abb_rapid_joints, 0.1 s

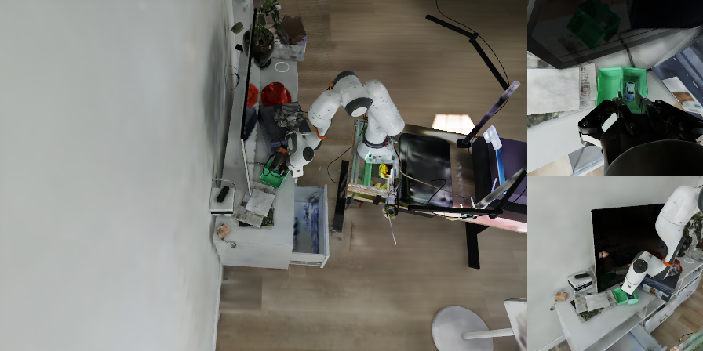R joints 36 30 -10 -129 -90 164 -53, 484 229 610, 45 -17 -88, -19 -98 9, 34. Camera 308 1256 2320, 13 -49 -87, -97 -25 0
MoveAbsJ [36.2,30.5,-9.9,-128.7,-90.5,164.2,-53.2], vmax, fine, tool0;
g_MoveTo 33.8;

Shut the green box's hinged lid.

MoveAbsJ [47.4,32.2,-7.2,-127.6,-90.8,145.2,-45.6], vmax, fine, tool0;
g_MoveTo 25.7;
